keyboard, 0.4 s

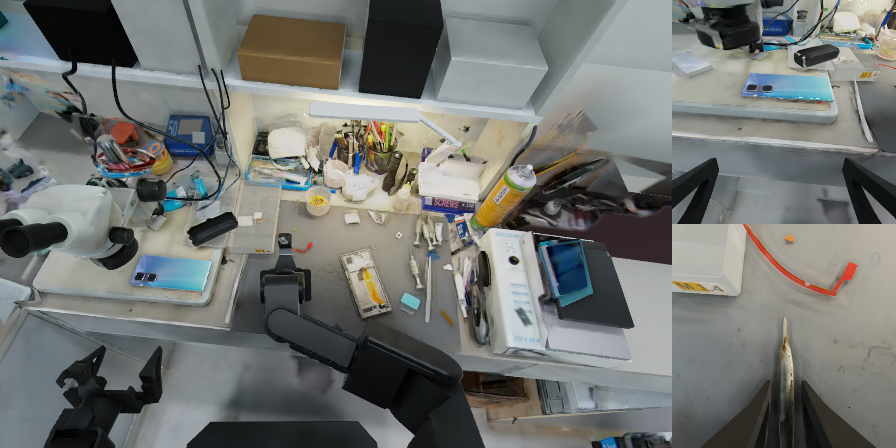R -65 735 295, -3 88 47, 100 0 6, 23. L -335 670 123, 1 37 93, 100 -2 -1, 99. Base. Camera 754, 5 85 52, 100 -6 0

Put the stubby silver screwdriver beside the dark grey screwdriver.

R> d26 r35 w3 i1 z7 B 0 0 0.1
